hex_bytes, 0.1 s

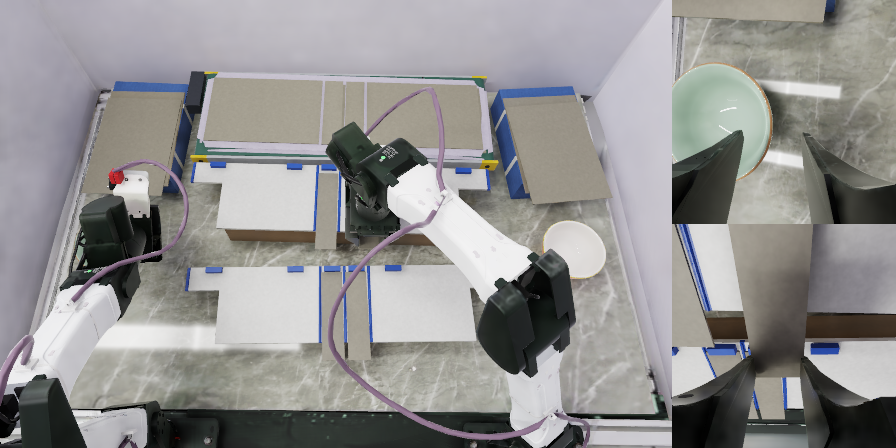R 58 788 329, -1 98 19, 100 1 0, 37. L -368 820 343, -23 65 72, 97 24 9, 49. Camera 914, 0 91 41, 100 0 0

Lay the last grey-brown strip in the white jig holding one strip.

8087BF84C8067FD7F4A567F67FF8038008008006F6
